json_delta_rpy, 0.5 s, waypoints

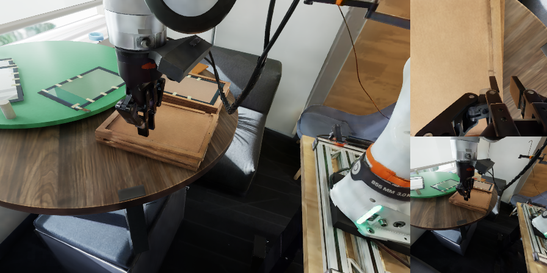R 511 167 85, -4 1 -100, -5 100 1, 22. Camera 295 485 391, 21 -74 -65, -93 -36 12

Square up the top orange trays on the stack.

{"arm": {"position": {"x": -1.0, "y": -0.3, "z": -2.5}, "rotation": {"roll": -0.7, "pitch": -2.2, "yaw": 4.2}}}
